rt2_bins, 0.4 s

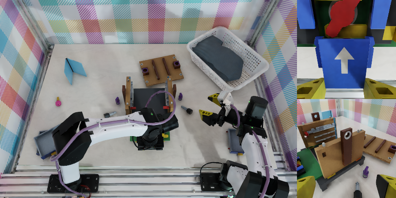R 259 -226 189, 58 79 -21, 81 -59 0, 68. L 131 -5 73, -2 -1 -100, 0 -100 1, 41. Camera -159 -6 967, 50 1 -87, -1 -100 -1

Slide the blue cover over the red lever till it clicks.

0 128 128 128 128 128 128 64 133 126 129 128 128 128 255
